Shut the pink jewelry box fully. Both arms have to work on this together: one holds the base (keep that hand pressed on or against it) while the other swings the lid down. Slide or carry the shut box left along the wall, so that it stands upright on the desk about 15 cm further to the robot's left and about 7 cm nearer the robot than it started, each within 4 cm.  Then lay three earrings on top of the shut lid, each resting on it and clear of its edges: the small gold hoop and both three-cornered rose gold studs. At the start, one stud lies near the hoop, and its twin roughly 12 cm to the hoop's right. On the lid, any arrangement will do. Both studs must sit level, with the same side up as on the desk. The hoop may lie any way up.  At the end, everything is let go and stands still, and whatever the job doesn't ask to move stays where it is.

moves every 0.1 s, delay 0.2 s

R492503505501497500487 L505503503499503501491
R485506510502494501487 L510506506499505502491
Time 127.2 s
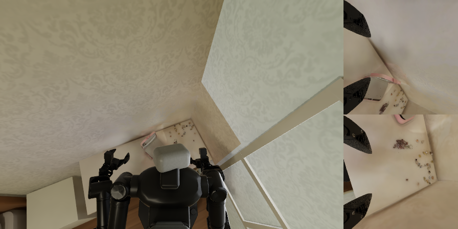C561 R560834340490583555599503515092e573781230 L421799342521557579597500474093e431761211

R476510514503492501476 L515508511499507502483e466494509
R471512517503491501481 L518510513498508502487e461494513
R469513517502491501488e517507518 L519512511497509503491
R470511518503492500483e517508520 L520511512498508502488
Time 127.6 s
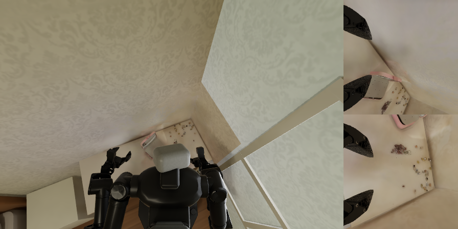C561 R553837345484581557597503523074e576782233 L425801345525559577595502468081e423760214

R470511517503492500486 L520511514499508502490
R467511516502491501489 L520511514499508503492
R467510516503491501483 L520511514498508503487e472504526
R467509517503491501486 L520511514498508502490e473504529
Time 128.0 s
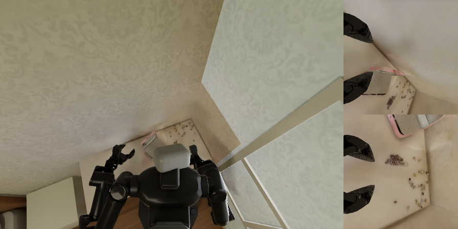C561 R541842351477579557594503534055e581785240 L433806350531562572590504457068e411762221

R466510514502491501489 L519511513499508502493
R466508515503491501482 L520511513499508502488
R465508513503491501485e506506524 L520511513498508503490
R466508512503492500489e505506525 L519511514498508503492
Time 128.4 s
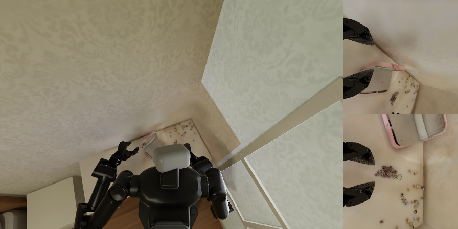C561 R527846357469576557589503545039e582788249 L440810356537564567585506448057e402764232

R480504508502495500500 L512506509499505501500
R481503506502495500486 L510506507499504501490
R480503506502495500486 L511507507499504502490
R478503505502494501490 L511506508499505502492
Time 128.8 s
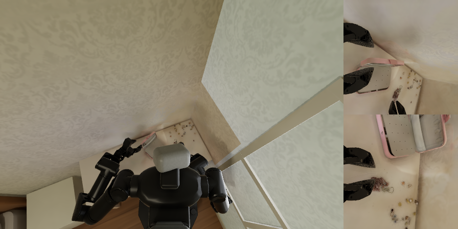C561 R516848360463574556585502553025e583790256 L446814360541567562580507440048e396766243

R482502505502495501500 L509505506499504501500e491498518
R487502504501497500500 L507504505499503501500
R489501504501498500500 L506503504
R490500504501497500486e504500510 L505503503500502501491
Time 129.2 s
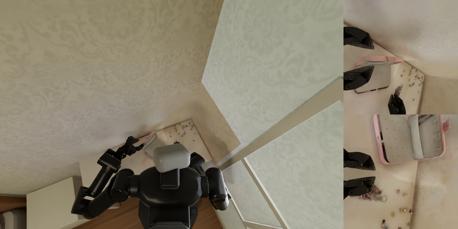C561 R509850362459572555581501559014e583791260 L450816363543569559576508436039e393766249

R492501502501497500486e506500510 L504503502500503501491
R495500503501497500491 L502502503500503501493
R495501502 L502501503
R495500502501498500500 L503501502499502501500
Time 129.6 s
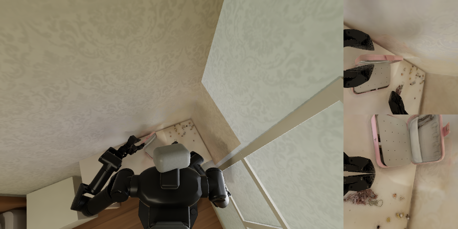C561 R506850363457572555579500562000e583791264 L452817364544569557574509433032e391766253

R494500501501498500500 L503502502
R495500501501498501500 L502501502500502500500
R497500502
hold
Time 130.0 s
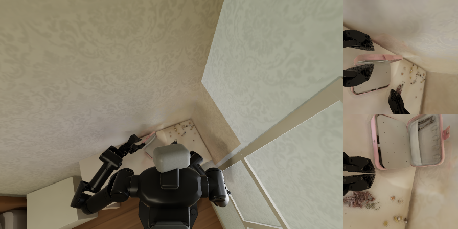C561 R503850363455571554577500564000e584792265 L453817365544570556572509431031e390766255

hold
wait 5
R495505500 L502505502
R489510500 L504510504
R488510500 L508517508
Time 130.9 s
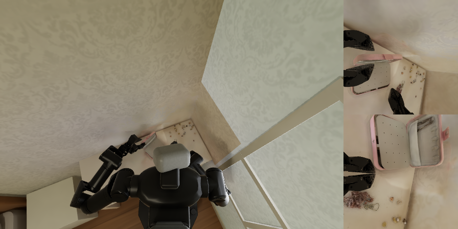C561 R503851364454571554577500564000e584792266 L453818365545570555572509431031e390766256

R489507501 L511522511
R492503502 L510518509
R494500501 L508512506
R497499501 L505503502
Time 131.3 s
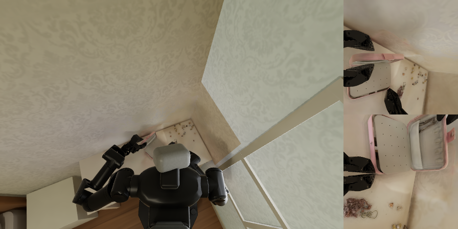C561 R499854364454571554576501565000e581792267 L456825368545570555572509431031e391768259

R498500500e504499506 L505498496
Re505499506 L510494490505500504500
L516492484509500508500
R499500500 L523496477510501510494
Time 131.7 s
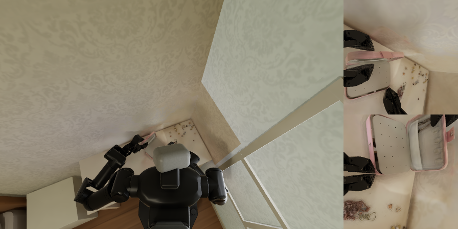C561 R498854364454571554577500564000e581793268 L457827368545570555572509431031e392769260

L524499476511501510494
L526505474512502510495
R499500500 L527509472512502510500
L524515475506503505500
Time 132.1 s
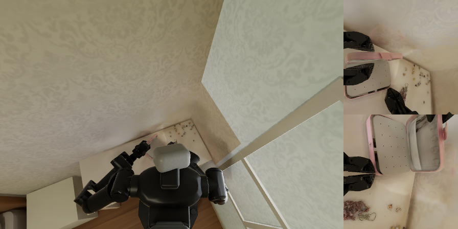C561 R497854364454571554576500564000e581792268 L463824363531565569569535436027e393769255

R498500500e504499505 L520519479501503499500
Re504499506 L511519487501501499507
L510521487501501500507
R499500500 L510521488501501499511
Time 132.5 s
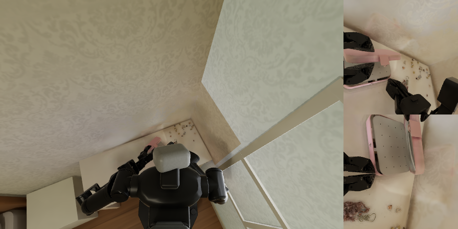C561 R497854364454571554577501564000e582792269 L471829355530560574565544438026e393769253

L509522489501501499508
L506522492501500499511
R499500501 L505522494500500499508
L502519498500500500512
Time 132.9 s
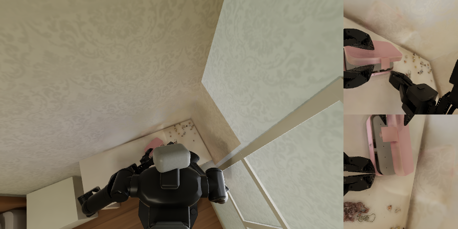C561 R497854364454571554576500564000e582792270 L475837351532558575564545438036e395770251

R499499500 L501516501501500500509
R499499500 L502510500501500500506
R498500500e503499505 L503506497
Re504499506 L505497497
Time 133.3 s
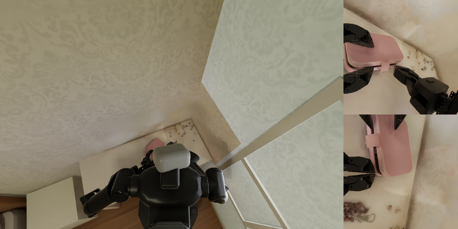C561 R497854364454571554577500564000e582792270 L476845349532558575564545438048e397771251

L505491497
R508496499 L508484502
R516493498 L510482506
R529491497499506499500 L516486512496503500500
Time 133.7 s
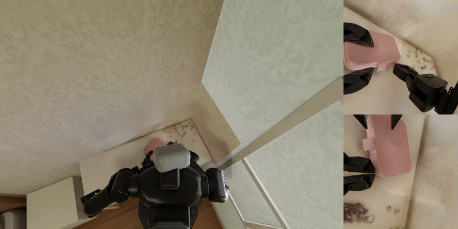C561 R496854364454571554576501564000e583792271 L477844348532558575563546438049e397772251

R535492494498511498500 L520492516492506502500
R532492493498511499500 L520492519493505502500
R532493492498511499500 L521492519493506501494
R536494492498513499500 L522495517491507502494
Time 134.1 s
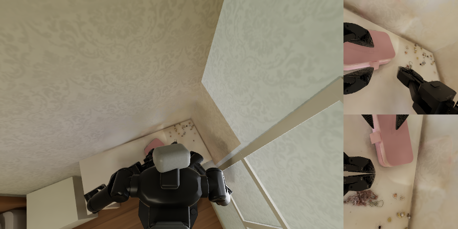C561 R507850363460572557582500557000e586791265 L482841352534566568559541431049e400776257

R533495492497512500500 L520493519493506502500
R533495490497512499500 L522493519493506502495
R536494489498514499500 L521497518491506503500
R532495488498513499500 L520495519492506502500
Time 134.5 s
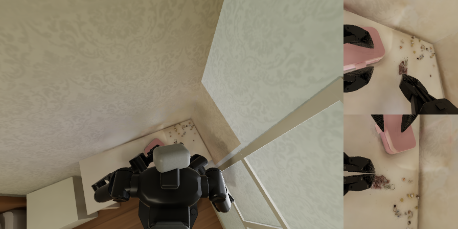C561 R520848360471574560590501543000e586789256 L490841357537575555551533421044e406783272

R532495486497513499500 L520495519492506502500
R533492486497513499500 L520498519492507503500
R532492486498512499500 L520496519493507503500
R531492485498512499500 L516504516491506503495
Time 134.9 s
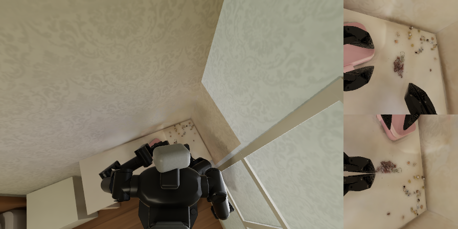C561 R532845356483577562597501526000e582787246 L497841363539583540543522412041e413784290

R532491482497513499500e495490479 L516511514490507503495
R527492485498511500500e500491484 L512512512492506503500
R521495489499505499500 L506517508494505503500
R517496490 L501526503494504502500
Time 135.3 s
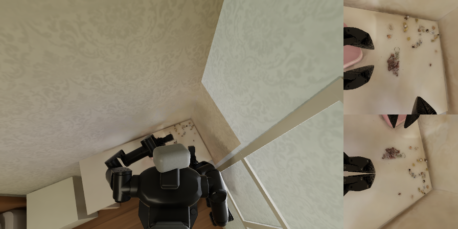C561 R544841350494578562600501509000e579784237 L503844368539589524533511406038e419781306

R511497494 L495523500496502502500
R506500497 L493514499
R502501499e512498502 L490504498
Re514498503 L484500496
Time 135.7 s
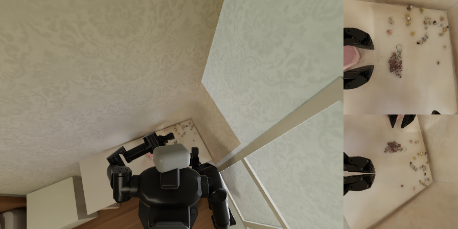C561 R549840347496579561600500506000e581782234 L503852369537591517529506404037e420779311

R503501500 L480497494
L478497492
L470499488
L465499486
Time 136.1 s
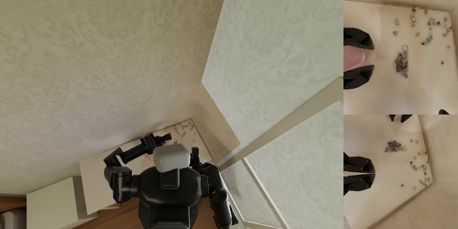C561 R550840347496579561600500506000e584781235 L497852367537591517529506404037e415778308

Re512498504 L474500490
Re513498504 L474500490
L470500486
L471500488
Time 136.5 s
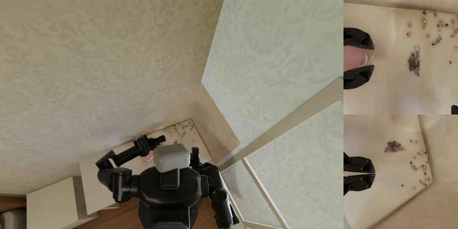C561 R550840347496579561600500506000e585781235 L486851363537591517529506404037e405775302

L469501488
L469501487
L469501489
Re509498503 L474501490
